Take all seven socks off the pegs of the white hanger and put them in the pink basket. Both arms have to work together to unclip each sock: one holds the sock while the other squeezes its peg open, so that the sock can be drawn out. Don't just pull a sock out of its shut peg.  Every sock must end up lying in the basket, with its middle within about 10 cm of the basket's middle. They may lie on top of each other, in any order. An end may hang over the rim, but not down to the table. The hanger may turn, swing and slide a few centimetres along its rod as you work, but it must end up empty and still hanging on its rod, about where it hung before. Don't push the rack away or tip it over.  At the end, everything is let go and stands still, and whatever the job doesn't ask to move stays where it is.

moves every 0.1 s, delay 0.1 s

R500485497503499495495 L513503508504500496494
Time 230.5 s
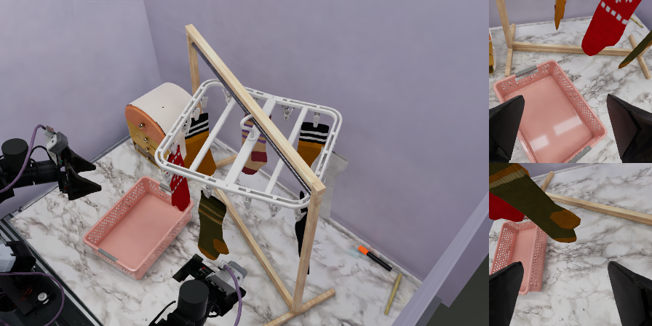C550 R485765395532528590579544458089 L406757459592516536539478410090

R499470494507498490495 L525506515507500492494
R499463493509498488500 L531506519509499490495
R499450492512497484495 L536500523512499487494
R499438493515496480495 L537488526515498482494
R499437495515496480500 L533481524517497481500
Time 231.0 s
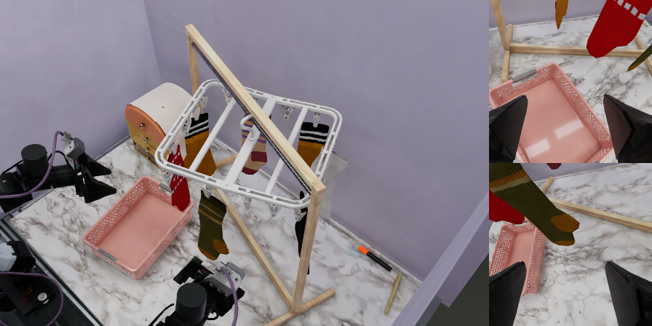C550 R485761393534523591582541459082 L415766464593514535537479410081

R499435496516496479494 L534479524518497480494
R499434497516496478494 L535476524519497479494
R499438497515497479500 L531474523519497479495
R500434497516498478495 L532478523519496479494
R501432497516498477495 L531477522520496479494
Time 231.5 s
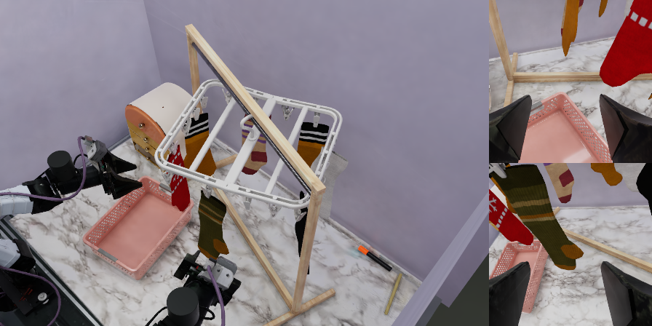C550 R487744392535503594589529466074 L430772474593497538537486408072

R501435497515499479500 L528474520519496479500
R503432498516499478494 L528475521519496479494
R504436501515499479495 L526473520519495479494
R506441502514500480500 L525471518518495479495
R503453501511500483500 L516465512516496482500
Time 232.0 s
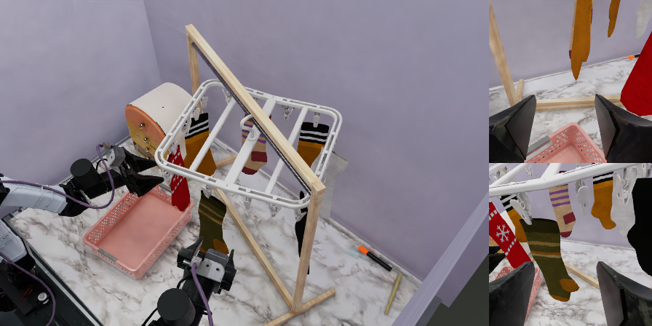C550 R490727392534484592593516468066 L444779482590481539538493408063

R500456500511500484494 L506455507514497483500
R499457498510500485494 L498452503512498485500
R500457498510500486500 L497458501509498488500
R500459498509501487500 L498468501507498491500
R499464497508501489500 L499473501506498493500
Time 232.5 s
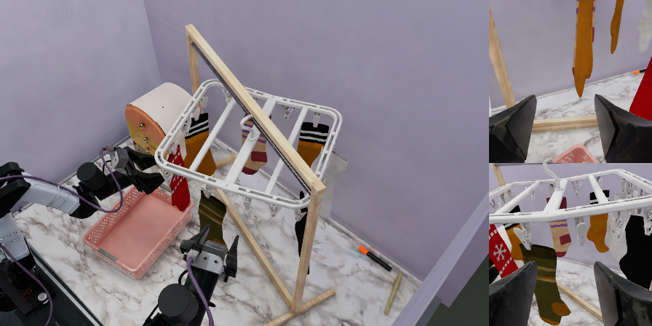C550 R492719394533474591594509468060 L446774483588470538539497408063

R498467497508501490500 L499477502505498494500
R498468496508500490500 L499484501503499496500
R498469496507500490500 L499493500
R498469496507501490500 L500498499
R497471496506501491500
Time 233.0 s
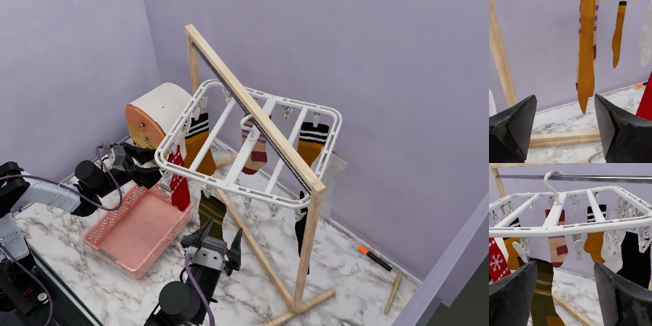C550 R493715395532469590595505468060 L445769484585463538540499408063

R496474495506500492500
R495477495505500493500
R495480495505500494500
R495480494504500494500
R494480494504500494500
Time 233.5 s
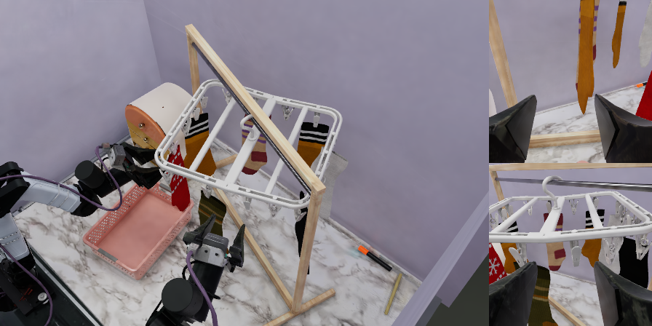C550 R494713396532468589595504468060 L445768484585463538540499408063

R495482494504500495500
R496488496503500497500
R498496499 L500502500
L500502500
hold
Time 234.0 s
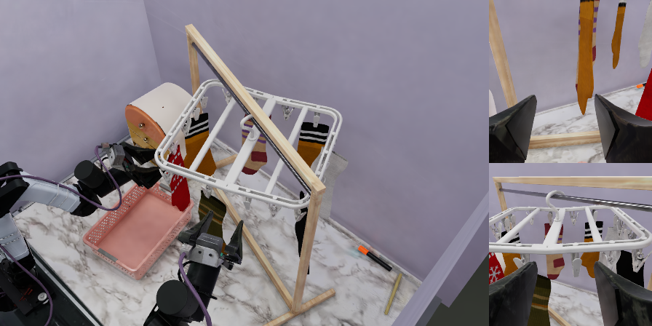C550 R493709395531463588595501467060 L445768484585463538540499408063

hold
hold
R512509499503499499500
R525517497507499498500
R533524498509498498500
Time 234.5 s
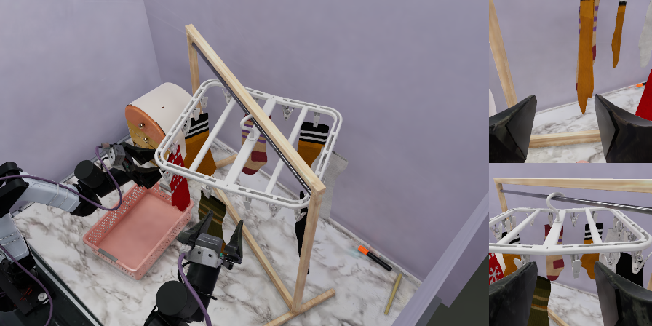C550 R496709393530459586594499466060 L445768484585463538540499408063

R535529506509496499493
R530523511511493497493
R528520513511493497495
R528518520510494498500
R525514524508495499500
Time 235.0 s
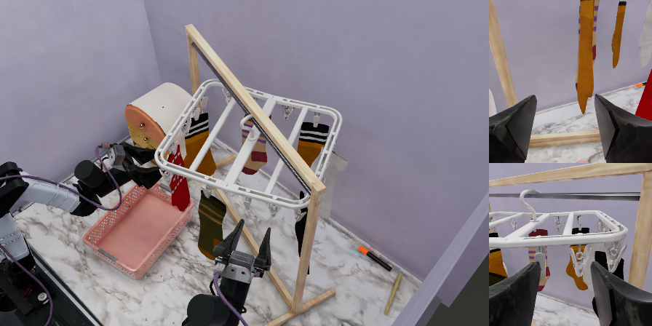C550 R512720397528452583595501468054 L445768484585463538540499408063

R519507523507496498500
R511504516505498498500
R504499517504498499500
R500494517504499499500
R501493518503500500500
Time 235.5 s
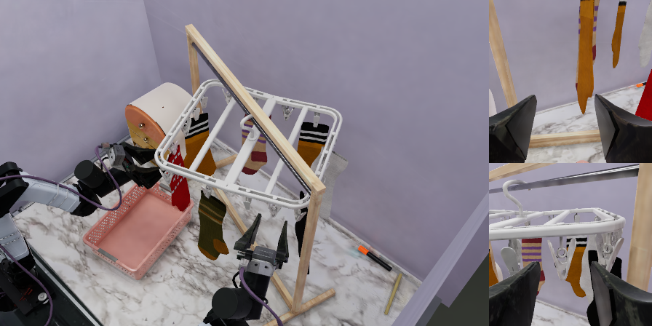C550 R517723404525448582596500471054 L445768484585463538540499408063

R506499518
R509503515501502503500
R509504513501502503500
R509505512501502503500
R507504512501502503500
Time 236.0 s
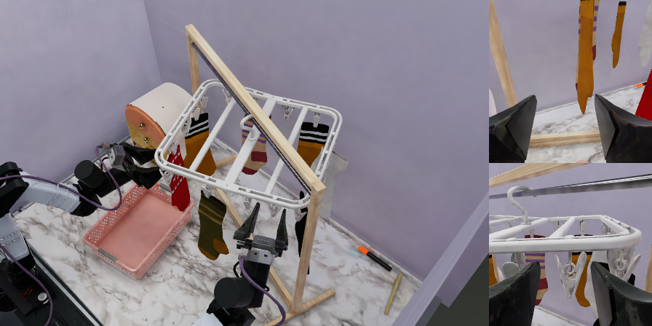C550 R517722410522446581596499473054 L445768484585463538540499408063

R507502512501502502500
R506502510501502502500
R506502507500502502460
R505503505500502503460
R504502504500502503466
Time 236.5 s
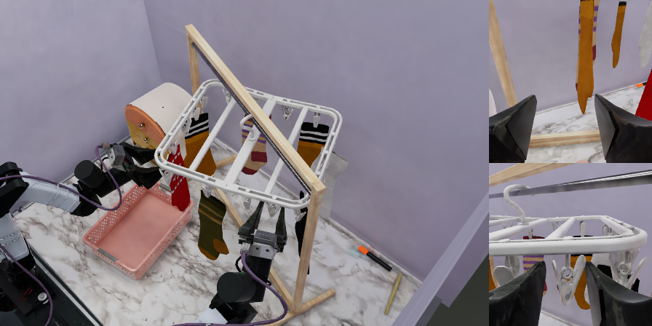C550 R517722412522446581596499472030 L445768484585463538540499408063

R505504503500502503489
R505505504500502503492
R505505503500502503492
R505505503499501503492
R503504502
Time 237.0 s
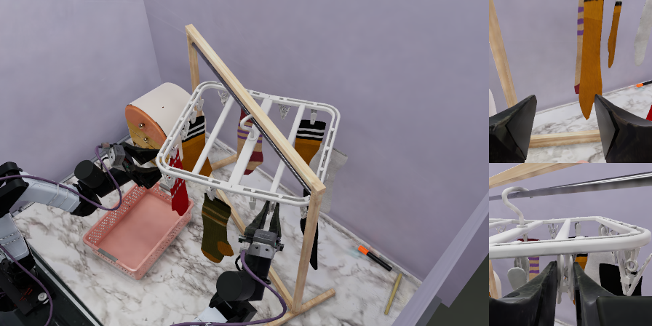C550 R518722413524445580596500471017 L445768484585463538540499408063

R502504502
R501502501
R501502501
hold
R499501503
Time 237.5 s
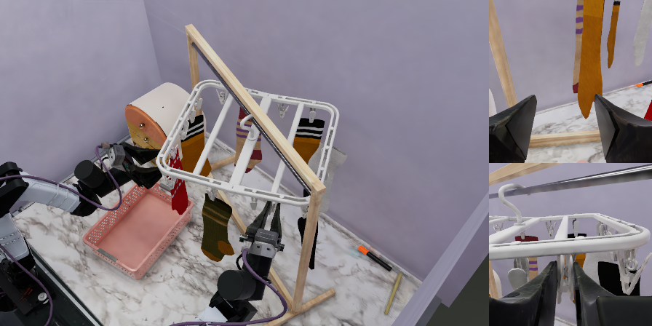C550 R519722413525446580596501471017 L445768484585463538540499408063

R497500506
R496500508
R493500509
R491499510
R489499510
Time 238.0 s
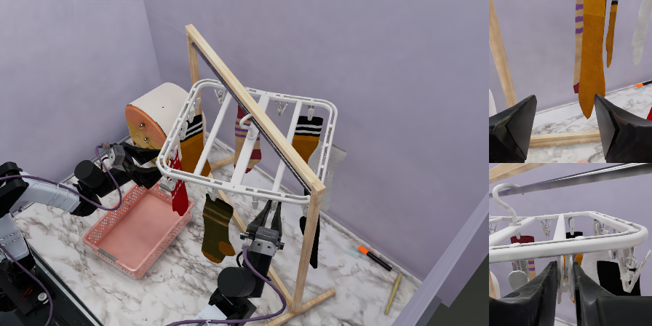C550 R519723415528447580595503469016 L445768484585463538540499408063

R490498508500498497490
R492498505500498497535
R493498503500498497535
R494497502500498497529
R494496501500498497500
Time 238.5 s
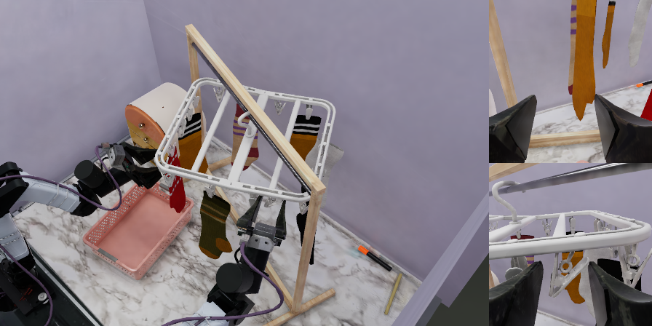C550 R518724417528447580595503469050 L445768484585463538540499408063

R494496500500498497500
R495497500
R495498500
R496498500
R497498500
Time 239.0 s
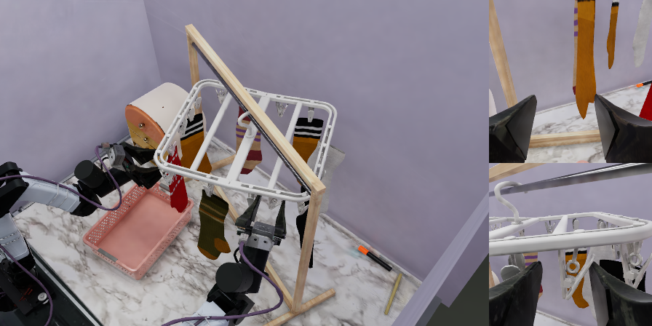C550 R517723417527447580595502470050 L445768484585463538540499408063

R498498499
R498497499
R499497499
R499497499
R499497499
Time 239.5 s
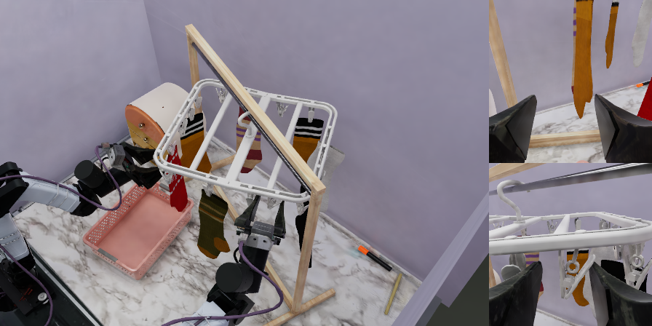C550 R517723418526447581596501470050 L445768484585463538540499408063

R499498499
R500498499
hold
hold
hold
